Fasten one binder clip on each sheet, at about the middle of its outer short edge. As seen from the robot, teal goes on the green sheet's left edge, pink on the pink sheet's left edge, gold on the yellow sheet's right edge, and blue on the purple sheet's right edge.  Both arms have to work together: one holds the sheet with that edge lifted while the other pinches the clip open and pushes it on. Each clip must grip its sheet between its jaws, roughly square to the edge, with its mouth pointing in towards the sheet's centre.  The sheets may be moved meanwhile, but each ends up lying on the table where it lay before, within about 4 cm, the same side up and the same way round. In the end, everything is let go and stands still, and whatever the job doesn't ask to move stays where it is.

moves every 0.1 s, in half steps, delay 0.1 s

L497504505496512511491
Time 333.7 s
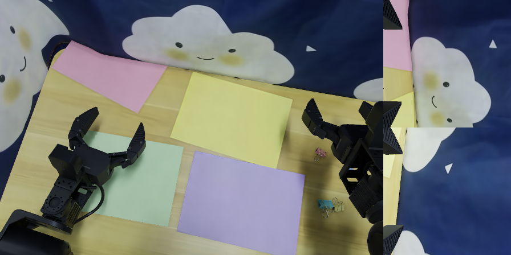C573 R581655316504555584600502494108e575653194 L461664313534529589593501464107e410637175

L493508508491522523491
L489500517491526526484
Re523494495 L496496517491526524488e425490568
R513502505490504502491e514496538 L498498519491526526484e427488576
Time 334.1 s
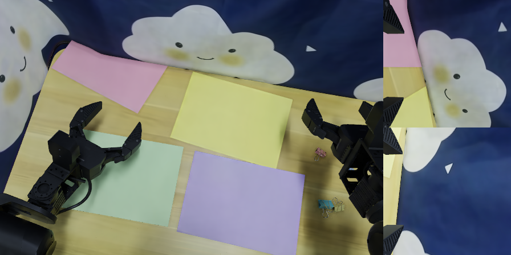C573 R580656316504556582600502494107e576652198 L460667314543544579584513447092e400635185

R535508509480510504491 L502498518493528526488
R534496513483512508484 L500498520493526524484
R538502506483514508488 L498500521491526524488
R538514487479514507484 L496500519491526526484
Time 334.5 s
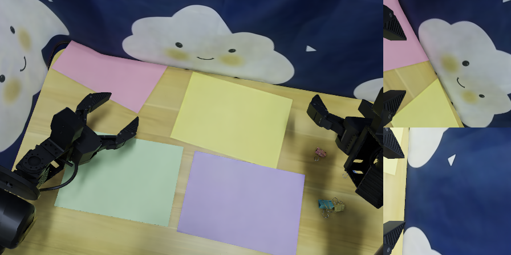C573 R585658316507566575599505486094e581650206 L461668317549556567570521432077e388632199

R529516481479512509488e543478527 L492500518491526526488
R519518475477512509484e549476510 L488502513491528526483
R514520472477512507488 L486504511491526526488
R508522470477510507484 L485506505489526525484
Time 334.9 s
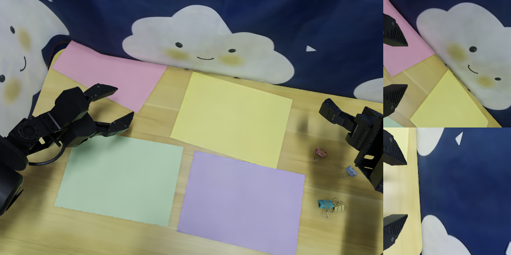C573 R589661311509577563597508476077e590645209 L459669319548569553550528418059e379623217

R505522468477510507488e564466486 L484504501489526525488
R505522466477512507484e585452477 L482504502491526526484
R509524459474512504488 L484504500491526524488
R505526458474510504484 L484506500489526525492
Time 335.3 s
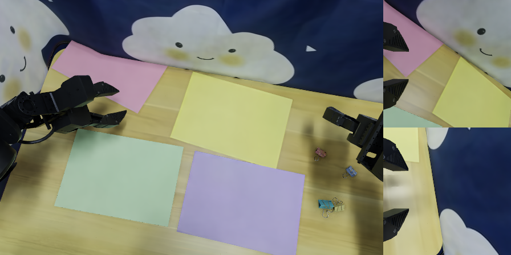C573 R590665305509586550594509467060e603638207 L456670319544581538528528408042e374610231

R504522460475510506488 L482506500490528527500
R505522460475512506484e565434496 L479504498490528527500
R507522459475512506488e555436500 L479502498489526525500
R504522460475510506492 L484502500491526524500
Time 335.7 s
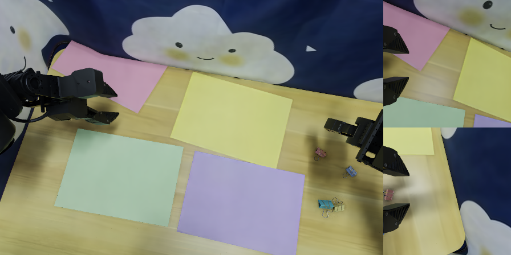C573 R589670298507594533590508458042e615626206 L451671317531593521501522403039e374601244

R504520460475512506500 L490502500491526524500
R504520460475512506500e533448509 L490502500489526523500
R506520462474512504500e529450512 L488502501491526523500
R507512474484508501500 L493502504495514513500
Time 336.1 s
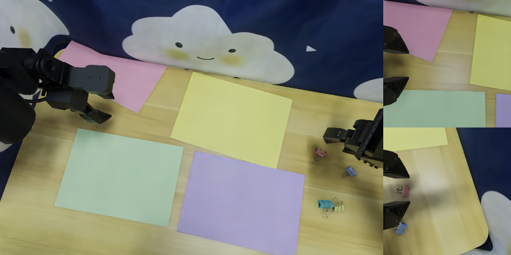C573 R588674292504598519587506451040e620619207 L448671317519598511481514403039e378606250

R505510476484508503500 L494502501494512511500
R504512472482510504500e512476508 L490502500493516516500
R505514474482508504500e514472509 L492502502495516513500
R506506480488504501500 L496502501497510507500
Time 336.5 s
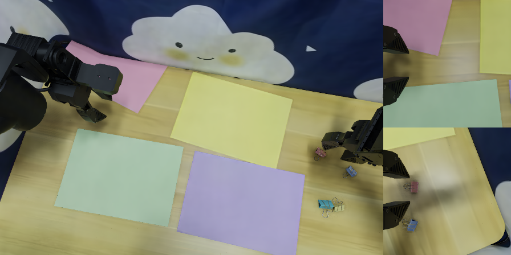C573 R588676289502599510585504447040e622615209 L446672317510599505470508405039e381608254

R507506484490506500500 L494502501497508507500
R504508483488508503500 L494502501496510511500
R502512481486508503500e510474510 L495502503496510511500
R502512481486506503500e513468512 L495502503496512509500e509490521
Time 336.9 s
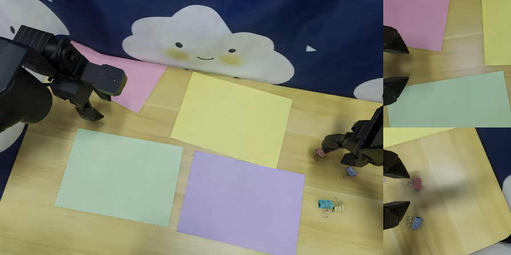C573 R587679287500600505583503444040e623613210 L445672317504600502464503407039e383609257

R511506483488506501500 L492502502496510509500e506484519
R508502488492504502500 L494500501497504507500
R506500489494504501500
R502500489
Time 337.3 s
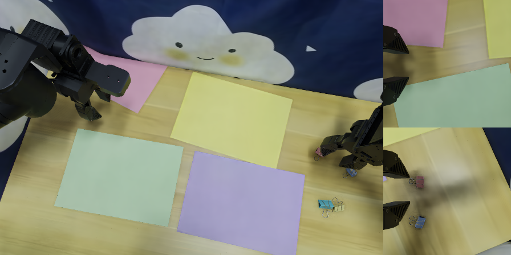C573 R588680286500600502582501443040e624610212 L444673317500600500460500409039e384608259

R504500491
R504500489
R504498489
R505498493
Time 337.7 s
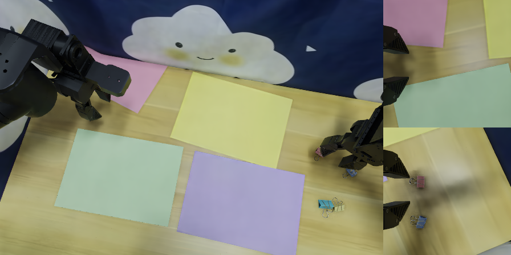C573 R588679286499600501582501442040e624610212 L444673317500600500460500409039e384608259

R503500495
hold
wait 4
R499508523
R495518544500502500500
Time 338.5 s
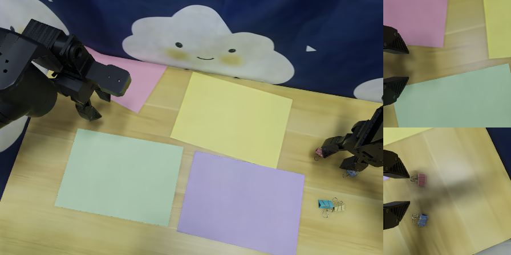C573 R589680286500600499581500441040e623611213 L444673317500600500460500409039e384608259

R490534549500504500500
R492544539e486502538
R493544522e497490523
R503536512
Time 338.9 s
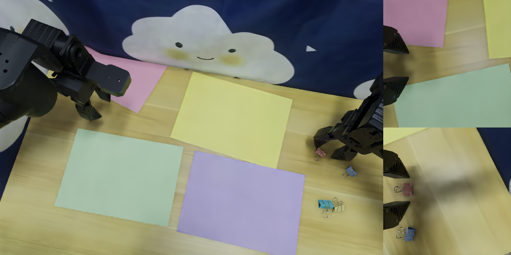C573 R587689294500600499580500440040e620614219 L444673317500600500460500409039e384608259

R503530505
R497524503
R496512501500500500474e505488505
R496504499500500500474e507482505
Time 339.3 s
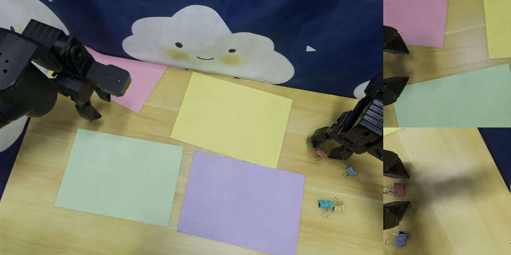C573 R587693294500600499580500440034e620613220 L444673317500600500460500409039e384608259

R501496504502498500480
R497498505502498502492
R497498503500500500492
R498498500500500500492
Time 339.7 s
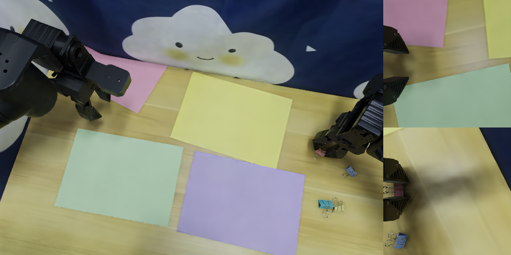C573 R588693294500600499580499440022e620611221 L444673317500600500460500409039e384608259

R497480503e509476504
R496464501e513468503
R505444505
R502436502
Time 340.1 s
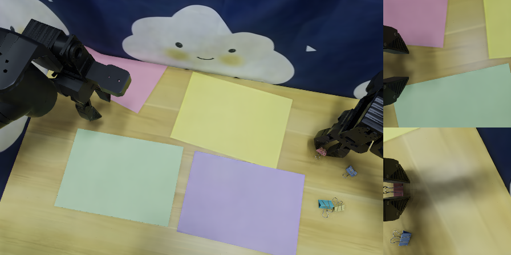C573 R587687294500600499580500440022e622607221 L444673317500600500460500409039e384608259

R501458504
R503484505
hold
hold
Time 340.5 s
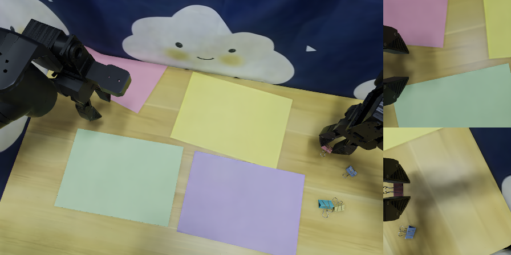C573 R587682294500600500580500440022e622605222 L444673317500600500460500409039e384608259

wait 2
R478494503500484500490
R456490506500468500490
R441490509502462500490
R444492508502464500490
R442492509500462500490e483482545 Le497484503
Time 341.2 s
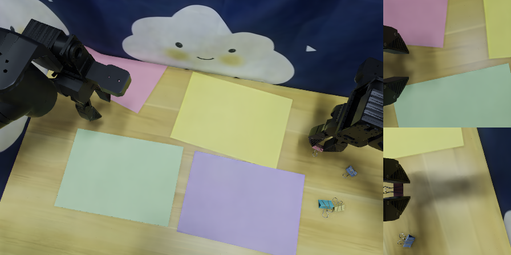C573 R576680295500600500593500464022e619605228 L445673317500600500460500409039e384607259

R445492510500462500490e482476549 Le495482505
R447490512500462498490
R443494511500462500490
R441496509500462500490
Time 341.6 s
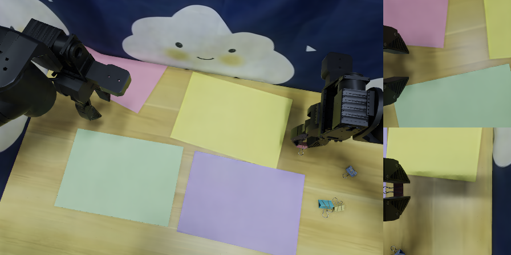C573 R566678296500600499599500488022e615603236 L444672317500600500460500408039e384606260

R442496509500462500490e472476547
R442496509502462500490e470468550
R449494511502462498490 Le497484503
R447496510500462498490 Le497482505
